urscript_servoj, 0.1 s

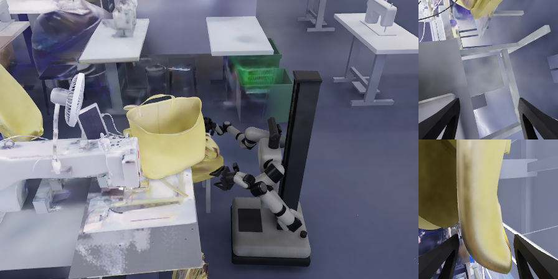R joints -5 38 47 -64 -61 -74 19, 492 -527 129, 89 31 33, -32 -10 94, 56. L joints 41 59 111 -141 39 -10 -73, 357 281 308, 82 -38 -43, -39 18 -91, 59. Torso joints 166. Base. Camera 326 1695 1517, 3 -82 -56, -100 -4 0
servoj([-0.0831, 0.6648, 0.8259, -1.1246, -1.0582, -1.2912, 0.3379]) # right
rq_move(97) # right
servoj([0.7165, 1.0291, 1.9293, -2.4584, 0.6752, -0.1772, -1.2704]) # left
rq_move(87) # left
set_torso([0.166])
set_base([0.000, 0.000, 0.0000])

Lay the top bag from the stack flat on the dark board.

servoj([-0.0880, 0.6657, 0.8252, -1.1240, -1.0657, -1.2890, 0.3379]) # right
rq_move(98) # right
rq_move(85) # left
set_base([0.000, 0.000, 0.0004])
